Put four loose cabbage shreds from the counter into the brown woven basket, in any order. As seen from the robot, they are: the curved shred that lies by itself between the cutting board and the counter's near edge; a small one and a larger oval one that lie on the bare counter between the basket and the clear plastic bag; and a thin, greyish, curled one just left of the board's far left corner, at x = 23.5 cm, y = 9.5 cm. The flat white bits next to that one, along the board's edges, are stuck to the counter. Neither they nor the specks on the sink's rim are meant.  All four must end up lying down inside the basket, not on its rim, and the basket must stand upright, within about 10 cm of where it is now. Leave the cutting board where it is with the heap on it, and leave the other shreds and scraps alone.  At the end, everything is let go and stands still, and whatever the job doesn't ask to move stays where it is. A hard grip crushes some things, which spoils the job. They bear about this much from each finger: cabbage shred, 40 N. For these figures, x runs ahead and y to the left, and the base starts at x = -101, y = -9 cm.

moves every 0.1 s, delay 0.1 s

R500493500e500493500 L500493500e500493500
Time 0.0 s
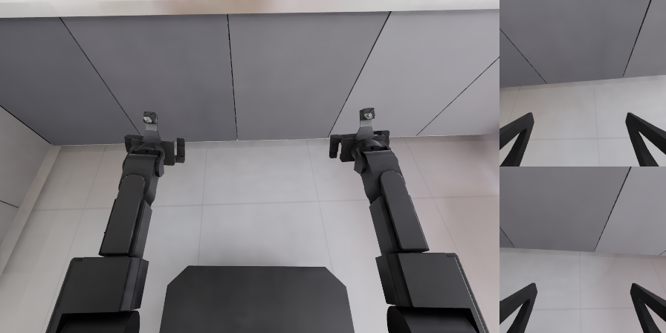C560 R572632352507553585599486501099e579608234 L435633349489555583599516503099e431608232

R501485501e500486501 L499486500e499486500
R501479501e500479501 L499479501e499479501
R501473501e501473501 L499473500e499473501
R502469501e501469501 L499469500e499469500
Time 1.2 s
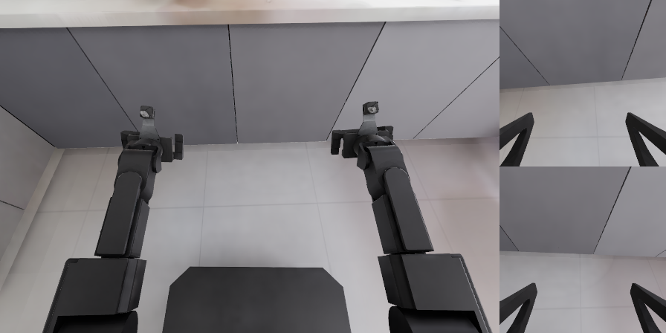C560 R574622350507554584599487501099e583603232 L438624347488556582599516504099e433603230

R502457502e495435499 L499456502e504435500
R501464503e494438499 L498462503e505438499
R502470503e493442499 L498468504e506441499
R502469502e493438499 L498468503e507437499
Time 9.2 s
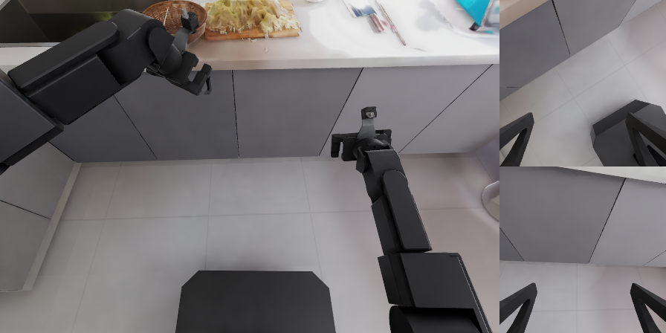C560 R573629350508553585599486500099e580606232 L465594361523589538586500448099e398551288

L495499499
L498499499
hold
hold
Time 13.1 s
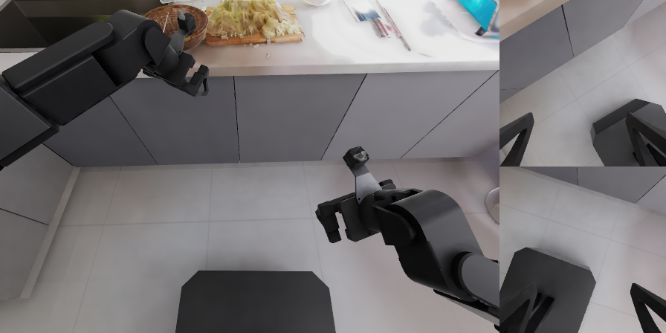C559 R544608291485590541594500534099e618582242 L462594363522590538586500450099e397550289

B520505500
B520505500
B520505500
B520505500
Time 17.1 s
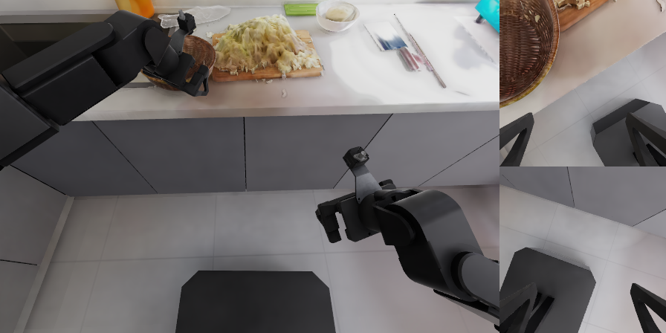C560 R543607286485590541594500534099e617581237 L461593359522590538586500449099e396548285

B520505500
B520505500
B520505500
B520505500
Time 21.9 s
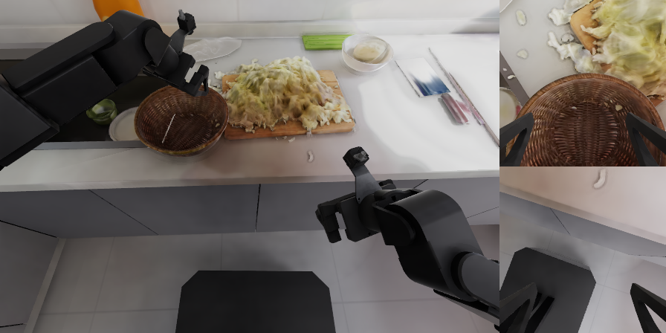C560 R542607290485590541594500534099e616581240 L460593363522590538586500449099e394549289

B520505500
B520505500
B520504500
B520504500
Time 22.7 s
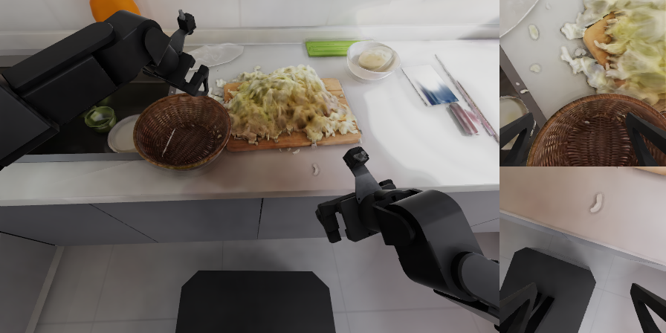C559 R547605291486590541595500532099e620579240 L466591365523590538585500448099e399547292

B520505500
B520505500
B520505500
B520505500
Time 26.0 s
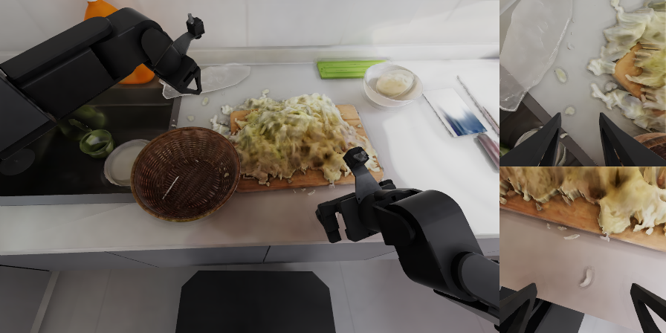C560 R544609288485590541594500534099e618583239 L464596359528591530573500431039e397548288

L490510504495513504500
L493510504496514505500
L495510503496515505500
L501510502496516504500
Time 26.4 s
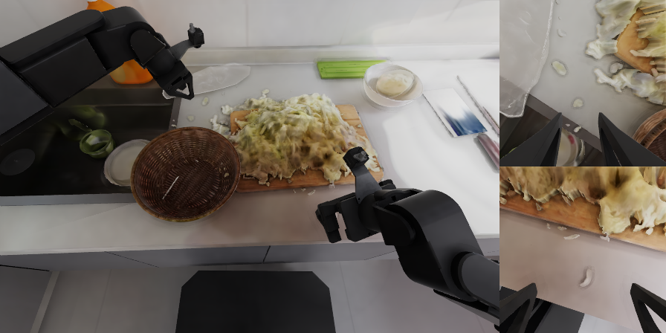C560 R544609288485590541594500534099e618583239 L460600359527595519555501417038e398544290

L502509503497516504500
L500510503497516505500
L500509504498516506500
L499510505499515506500
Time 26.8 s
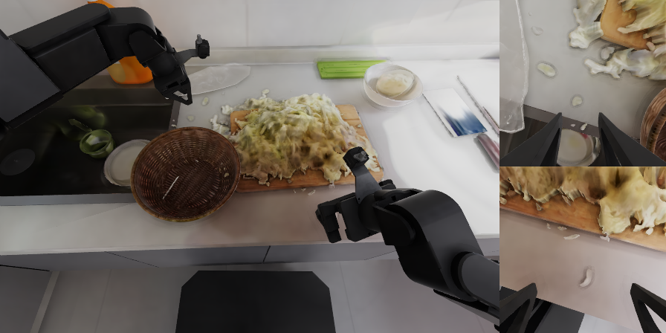C560 R544609288485590541594500534099e618583239 L459603358524597508532500405038e402541295

L500509503498516505500
L500509503498516506500
L500509504500515506500
L502509503500516506500
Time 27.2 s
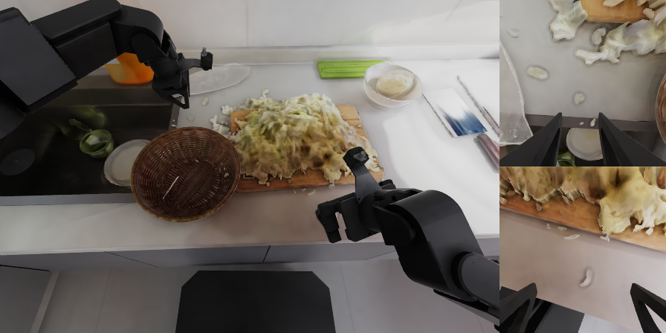C560 R544609288485590541594500534099e618583239 L458606358518598502507500400038e408539300

L501509502499516506500e520492513
L503507503500516505500
L502506503501517506500
L504506501500516504500
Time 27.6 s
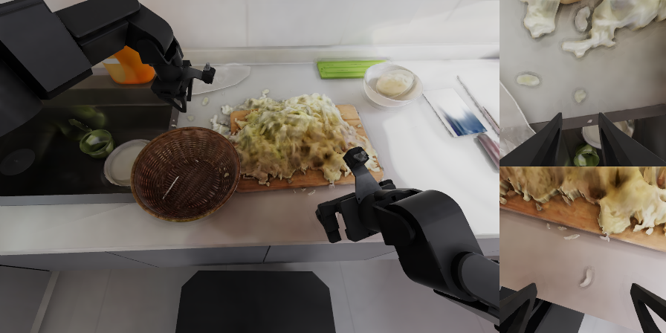C560 R544609288485590541594500534099e618583239 L456611358509600499481500402038e415536304

L507506501501516503500
L508504503502517503500e516484510
L509505501502514502500e515481510
L505505500502512506500
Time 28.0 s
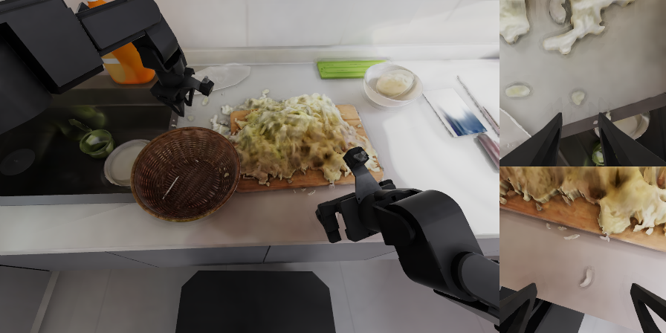C560 R544609288485590541594500534099e618583239 L455614359505600498462500407038e418535306

L506509497500509503500
L508509497500507502500
L509507499500505502500
L509506500500503501500e511495505
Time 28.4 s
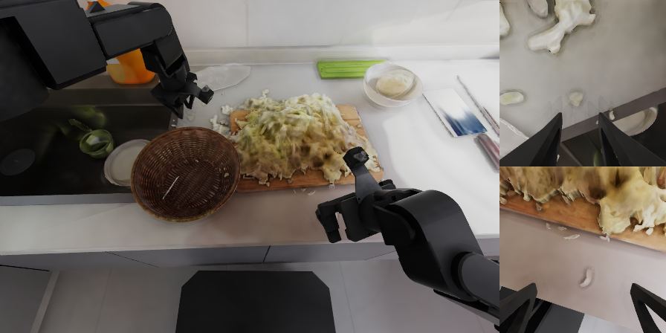C560 R544609288485590541594500534099e618583239 L454617358501600499454500411038e421531307

L508508500e511495505
L505505500
L504502501
L505500501
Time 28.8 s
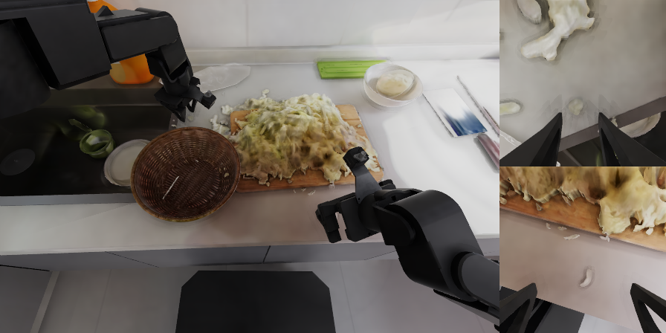C560 R544609288485590541594500534099e618583239 L455619358500600500452499412038e423531308

L505500501
L506500501
L505500501
L504500501
hold
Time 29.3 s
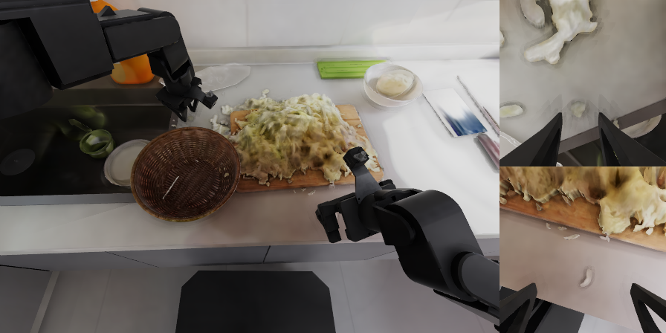C560 R544609288485590541594500534099e618583239 L456619358500600500452499412038e424531309

hold
L501501501
L502503502
L502504502
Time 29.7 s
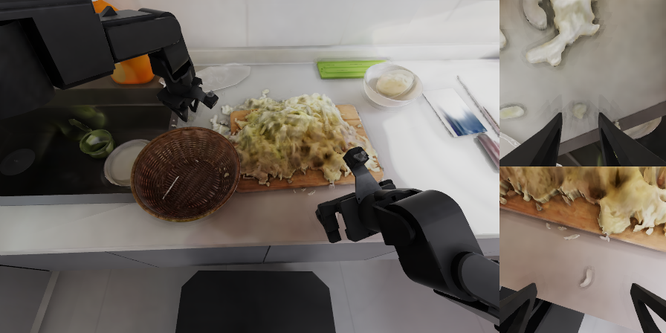C560 R544609288485590541594500534099e618583239 L457620358500600499452500412038e425531309

L500504502
L498504500
L498505499
L499505498e503497501
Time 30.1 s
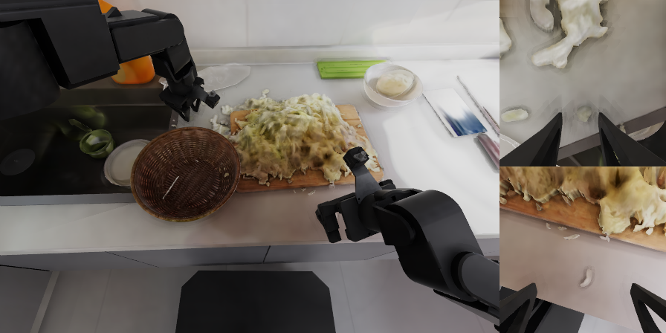C560 R544609288485590541594500534099e618583239 L457620359500600500452500412038e426531309

L499505498e504496502
L499503499
L500500500
hold
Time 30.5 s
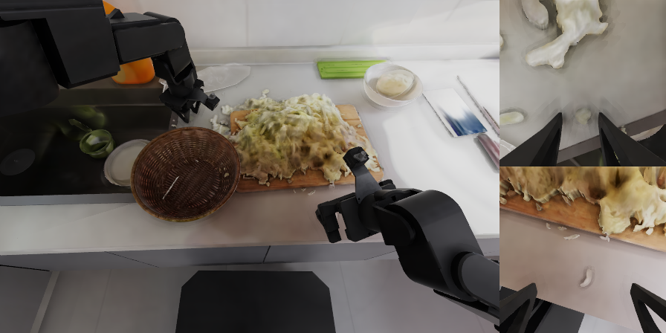C560 R544609288485590541594500534099e618583239 L457622359500600500452500412038e427530310

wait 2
L500501500
L500502500
L500502500500500500471
L500502499500500500471
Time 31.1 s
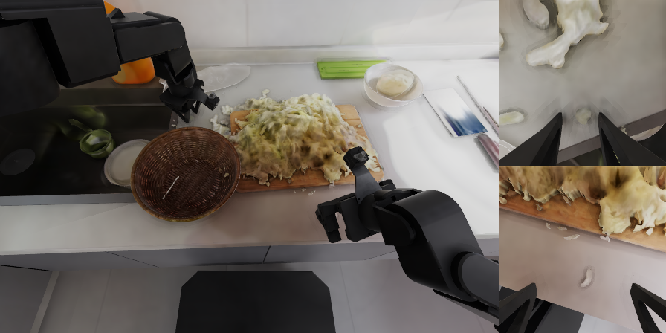C560 R544609288485590541594500534099e618583239 L457622360500600500452500412032e428530310

L499502498500500500484
L499502498
L499502497
L499502497
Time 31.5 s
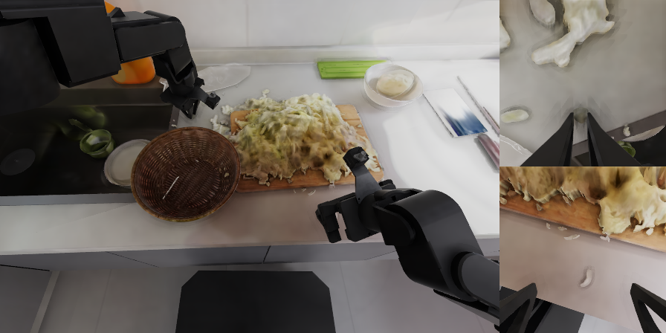C560 R544609288485590541594500534099e618583239 L457621360500600501452501412014e428530310

L499497497499500500506
L499492498
L501477499
L501463500
L499467507503500498500
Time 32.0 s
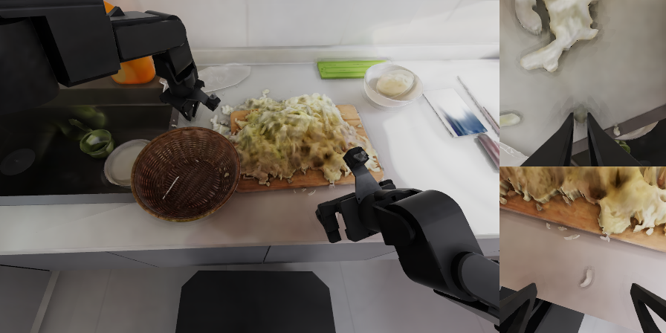C560 R544609288485590541594500534099e618583239 L457619357498600497451497413014e427529310

L498480508503499498500e495483499
L498494502e499491500
L495497500
L497494503
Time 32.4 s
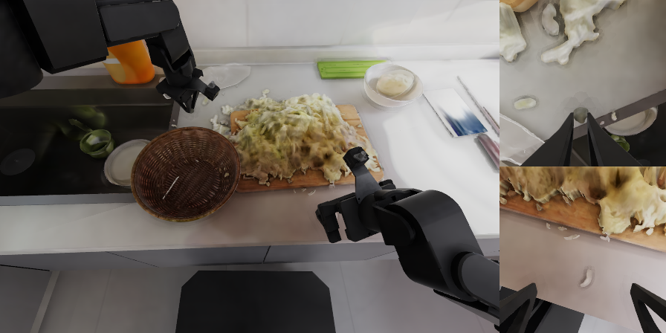C560 R544609288485590541594500534099e618583239 L458614359501600499452499412014e425525310

L498493503
L498494503
L498495502
L497498501
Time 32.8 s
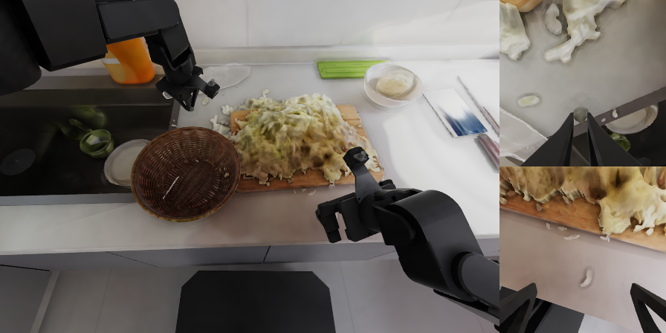C560 R544609288485590541594500534099e618583239 L458613359501600500452500412014e425524310

L498499500
hold
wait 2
L500494497500498499500
L501490493499495498500
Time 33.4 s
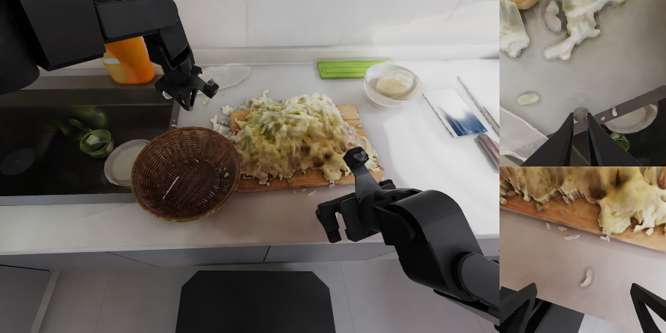C560 R544609288485590541594500534099e618583239 L457612359500600500452500412014e424524309

L503480487498489495500
L505474484498486493500
L503472483499486493500e471483487
L502472482499485493500e473478486
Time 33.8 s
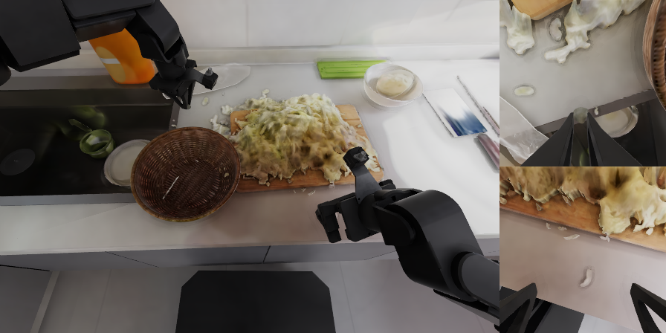C560 R544609288485590541594500534099e618583239 L459605354508600497469500405014e416522306

L500475478499487496500
L503482472498487494500
L505493464498487494500
L507498461499487494500
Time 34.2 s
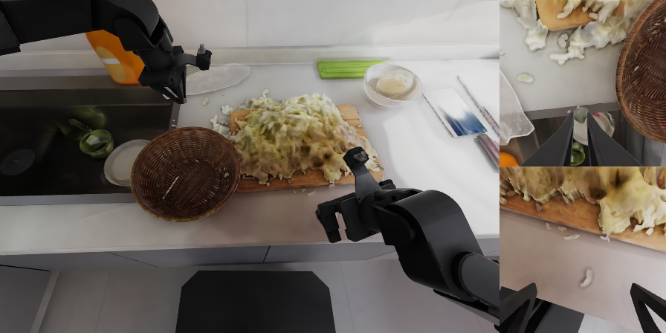C560 R544609288485590541594500534099e618583239 L459595347517599501493502400014e404516299

L509500456498488492500
L511502455498487492500
L513513455498487492500
L518518456499488491500
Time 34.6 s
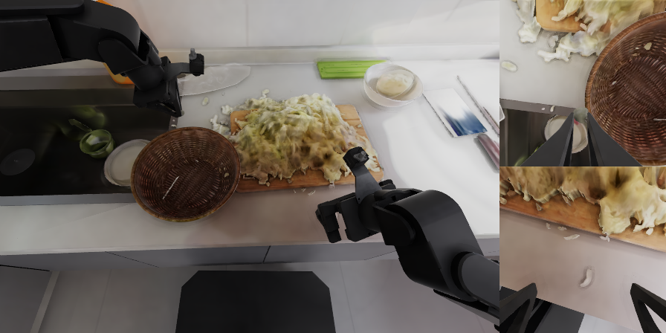C560 R544609288485590541594500534099e618583239 L460594335525597508518503402014e392517290

L520525462499489492500
L520528467499491494500
L517525475499493495500
L515521477499494496500
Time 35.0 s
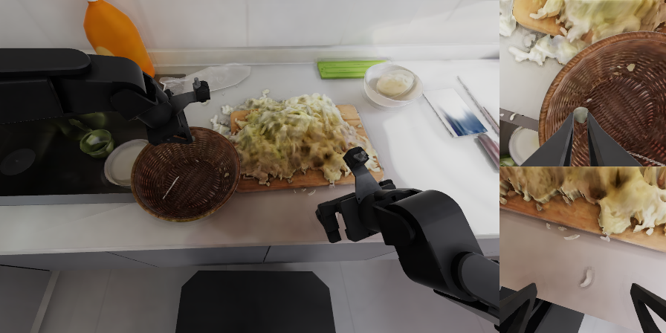C560 R544609288485590541594500534099e618583239 L466603324532594514535502406014e387525285

L511519482500493496500
L511518482500495496500e500522495
L509515485499496498500
L508512488499496497500
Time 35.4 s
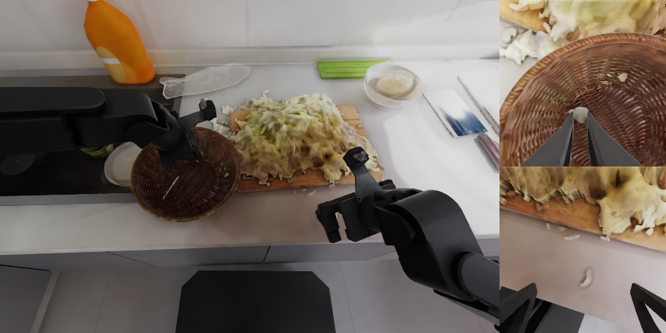C560 R544609288485590541594500534099e618583239 L469610318534592518544501410014e387532284

L507507492500498498500
L506507492499498499500
L507507492500498498500
L508508491
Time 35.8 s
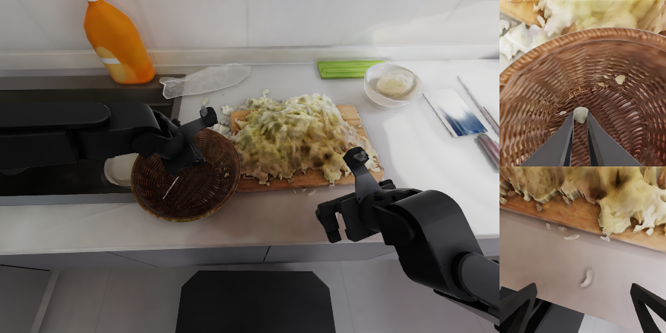C560 R544609288485590541594500534099e618583239 L470612317535591521549501413014e387535283

L508509490499499498500
L508508492500498499500
L507507492
L508505492498501499527
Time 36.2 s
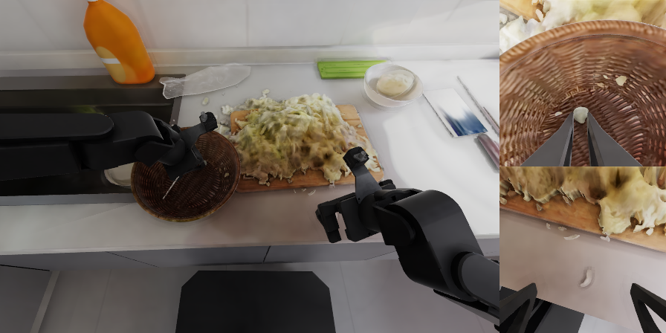C560 R544609288485590541594500534099e618583239 L471614316535591524552502415014e387537283

L507503495498501499527
L507503495499501499517
L507503496
L507504495
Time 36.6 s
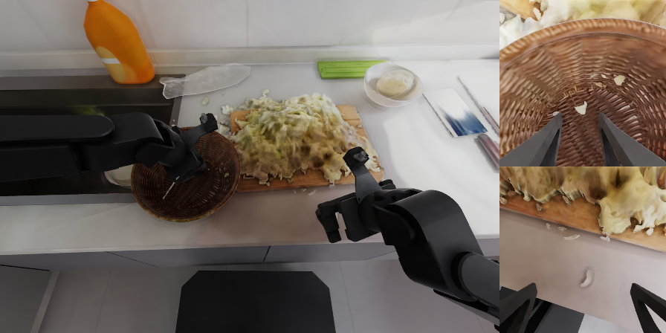C560 R544609288485590541594500534099e618583239 L471615315535591523552502415039e387538283

L507502496
L504500499
hold
hold
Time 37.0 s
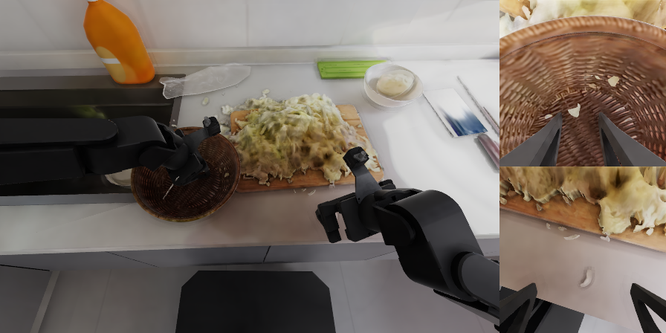C560 R544609288485590541594500534099e618583239 L472616314536591522552501414039e388539283

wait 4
L498493504499497500500
L496488508499494500500
L493476516499489500500
L489467522498485501500
L487457530500483501500
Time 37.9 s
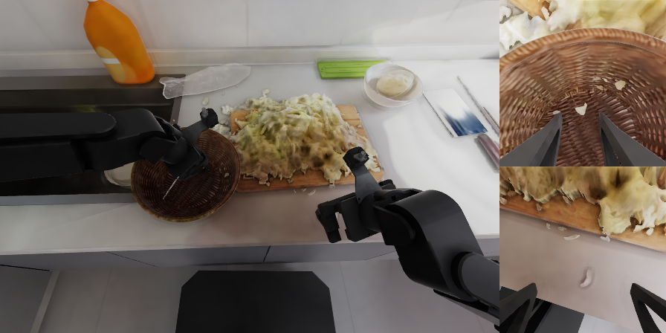C560 R544609288485590541594500534099e618583239 L471612317532592523561499421039e388538283

L486456531501483501500
L488464530500483500500
L490470531500483500500
L494481537499482501500
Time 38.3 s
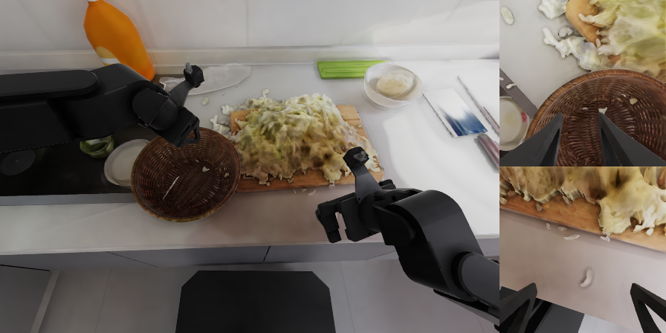C560 R544609288485590541594500534099e618583239 L466599327524593529579498439039e388533284

L499489542499482500500
L499494530500489500500
L495496530499489501500
L493497536498484501500
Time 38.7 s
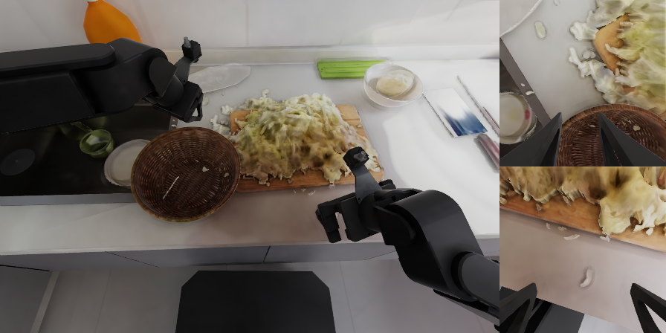C560 R547607287485590541594500534099e621581237 L469594337518593531589498454039e396531288

L498495532500488500500
L498501529499489500500
L493509532498485500500
L495509530499487500500
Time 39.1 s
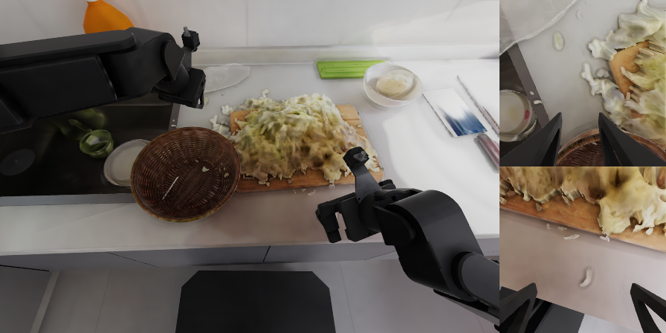C560 R547607287485590541594500534099e621581237 L469596348512594532595498470039e402533293

L496514527498488500500
L494522527496486500500
L495522526497486500500
L495521526497486500500
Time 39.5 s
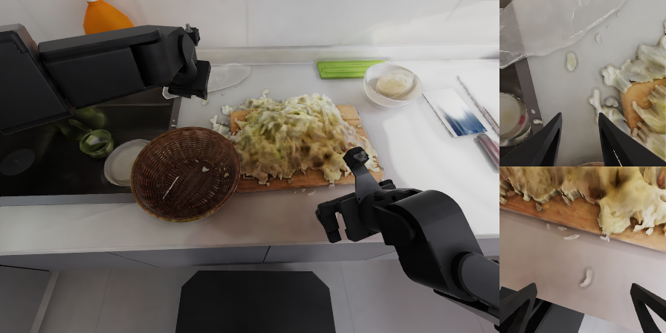C560 R547607287485590541594500534099e621581237 L470601359508594532599497485039e410536298

L493521526497486500500
L493521526497487500500
L493519518497491500500
L492517513498493500500
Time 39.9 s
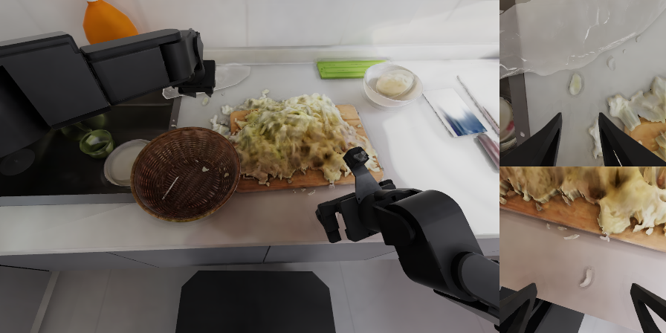C560 R547607287485590541594500534099e621581237 L470608368503595531600497500039e418541301

L493515509499495500500e508511500
L495513506498496499500e507510500
L496511505499496500500
L495506505499497500500
